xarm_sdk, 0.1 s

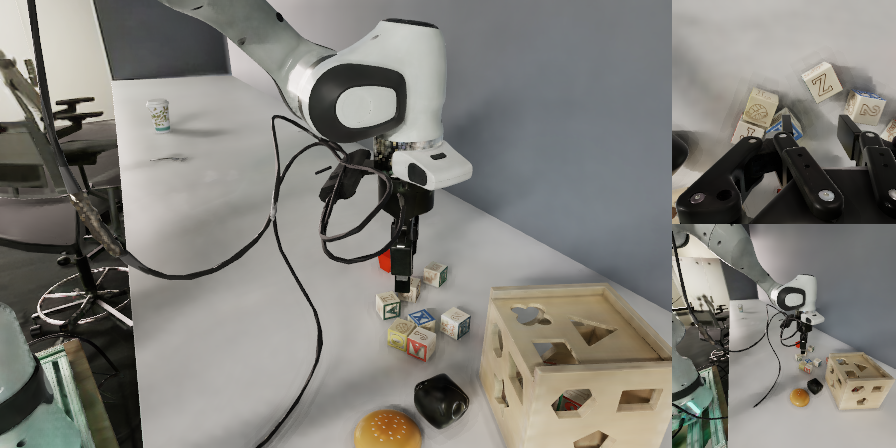R 518 -165 84, 2 0 -100, 76 65 1, 43. Camera 110 -574 458, 52 73 -45, 81 -59 -4
arm.set_servo_cartesian([517.8, -164.7, 83.8, 179.4, 0.8, 130.9])
arm.set_gripper_position(416)

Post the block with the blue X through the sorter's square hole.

arm.set_servo_cartesian([524.8, -188.2, 89.9, 179.9, 0.1, 155.8])
arm.set_gripper_position(408)
